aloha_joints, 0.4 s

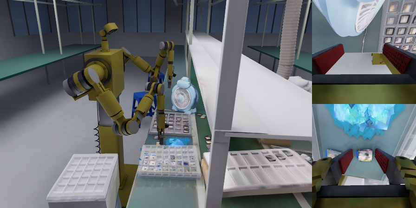R joints -62 95 -149 103 25 -120 -124, 382 -173 26, 0 1 -100, 24 -97 -1, 53. L joints -138 -71 116 -116 -59 143 -57, 406 426 218, -2 0 -100, -1 -100 0, 83. Camera 492 -1495 761, -10 93 -34, 99 11 0
[-2.404, -1.247, 2.023, -2.017, -1.029, 2.490, -0.995, 1.00, -1.088, 1.658, -2.597, 1.805, 0.431, -2.088, -2.172, 0.64]

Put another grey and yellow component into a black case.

[-2.404, -1.247, 2.023, -2.017, -1.029, 2.490, -0.995, 1.00, -1.116, 1.668, -2.590, 1.795, 0.390, -2.088, -2.197, 0.67]
